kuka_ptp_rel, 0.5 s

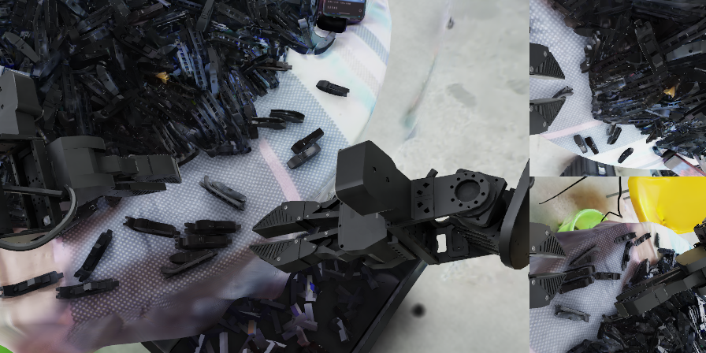R joints -51 -42 58 -114 -46 48 29, 437 58 83, 11 75 -65, 99 -15 -1, 19. L joints -31 42 -13 -89 130 62 56, 530 189 70, 38 -51 -77, 9 -81 58, 23. Camera 225 63 650, 47 -1 -89, -1 -100 0

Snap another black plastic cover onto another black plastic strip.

R: PTP_REL {A1 2.38, A2 -12.26, A3 -2.73, A4 -8.21, A5 -2.80, A6 -0.99, A7 1.96}
R: GRIP(19.0)
L: PTP_REL {A1 -14.10, A2 -6.80, A3 -8.16, A4 7.73, A5 -23.44, A6 14.59, A7 -17.15}
L: GRIP(24.0)
